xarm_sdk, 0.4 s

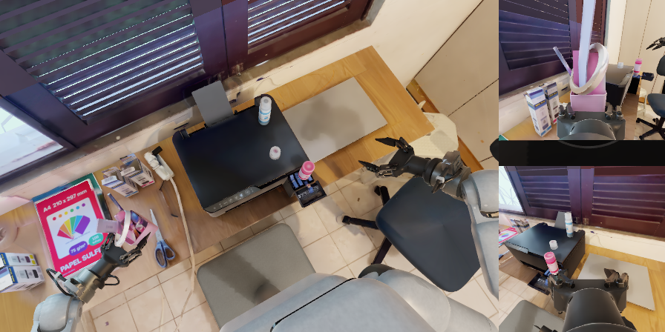R 297 -452 286, 75 31 -59, 38 -92 0, 89. L 425 248 196, 48 -82 -32, -86 -51 0, 67. Camera 180 6 1140, 27 -14 -95, -47 -88 0
right.set_servo_cartesian([297.1, -451.5, 286.0, 179.8, -54.1, 22.6])
right.set_gripper_position(850)
left.set_servo_cartesian([425.2, 248.4, 195.6, 179.2, -71.3, -58.8])
left.set_gripper_position(637)

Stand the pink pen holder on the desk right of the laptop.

left.set_servo_cartesian([394.6, 163.6, 254.8, 180.8, -71.8, -68.6])
left.set_gripper_position(250)
